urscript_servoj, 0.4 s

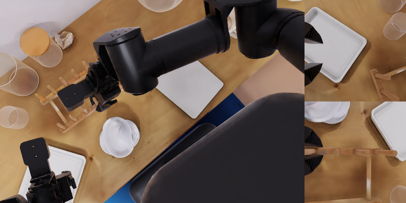R joints -46 -17 76 -98 -11 66 40, 352 75 58, -3 38 -92, 100 -3 -4, 14. L joints -62 80 -96 -139 115 40 69, 247 278 134, 24 14 -96, -36 -91 -22, 36. Camera 159 24 887, 12 -9 -99, -63 -78 0
servoj([-0.8080, -0.2948, 1.3309, -1.7115, -0.1920, 1.1531, 0.6949]) # right
rq_move(217) # right
servoj([-1.0838, 1.3876, -1.6718, -2.4194, 2.0096, 0.6987, 1.2062]) # left
rq_move(157) # left

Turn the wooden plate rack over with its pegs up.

servoj([-0.8260, -0.2573, 1.3771, -1.6621, -0.1652, 1.1577, 0.6873]) # right
rq_move(255) # right
servoj([-1.0642, 1.3686, -1.6859, -2.4207, 2.0119, 0.6794, 1.2845]) # left
rq_move(159) # left
